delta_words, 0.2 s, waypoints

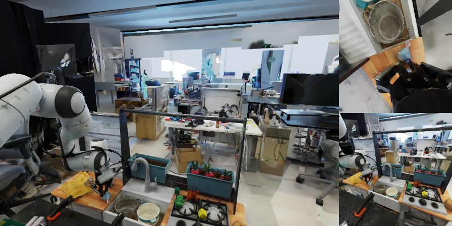R -386 707 804, 0 100 -1, -62 0 -79, 28. Camera 840, 0 26 97, 100 0 0

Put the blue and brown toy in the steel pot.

R up 3 near 1 tipaway 0 close 27
